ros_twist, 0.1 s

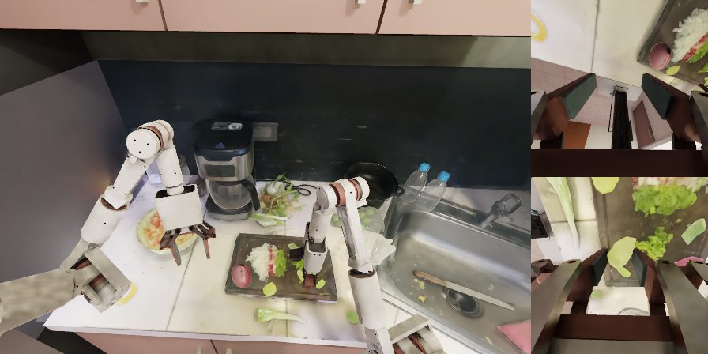R 428 -113 218, 0 0 -100, 100 -9 0, 35. L 421 181 326, -25 -8 -97, 28 -96 0, 63. Base. Camera 112 1 843, 77 0 -64, 1 -100 0

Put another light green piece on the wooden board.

right_twist: {linear: {x: -0.001, y: 0.070, z: -0.012}, angular: {x: 0.00, y: 0.00, z: 0.03}}
right_gripper: {position: 0.030}
left_twist: {linear: {x: 0.000, y: 0.000, z: 0.000}, angular: {x: 0.00, y: 0.00, z: 0.00}}
left_gripper: {position: 0.064}
cmd_vel: {linear: {x: 0.000, y: 0.000}, angular: {z: 0.02}}
